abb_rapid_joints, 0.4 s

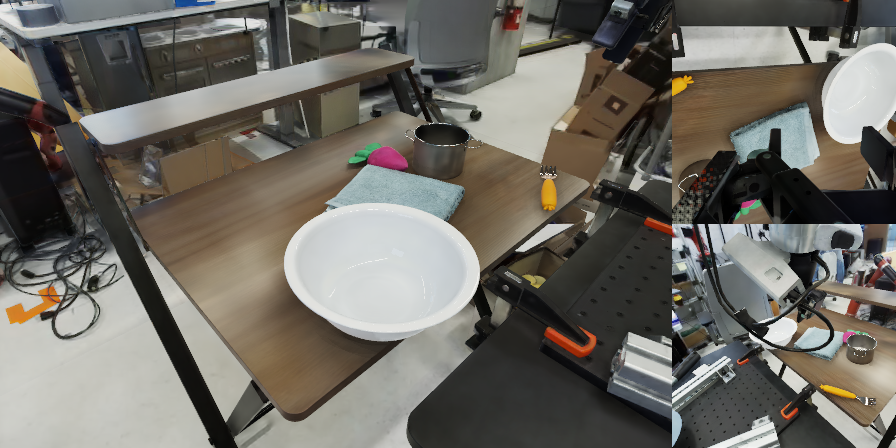R joints 13 -21 -32 -157 24 137 -39, 385 -39 257, 12 43 -89, -9 90 42, 61. Camera 212 476 374, 62 -51 -59, -64 -77 -1
MoveAbsJ [12.7,-20.6,-32.0,-156.7,23.7,136.6,-39.3], vmax, fine, tool0;
g_MoveTo 61.0;

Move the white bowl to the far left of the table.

MoveAbsJ [22.1,-8.4,-34.9,-154.0,42.4,140.1,-45.7], vmax, fine, tool0;
g_MoveTo 54.1;
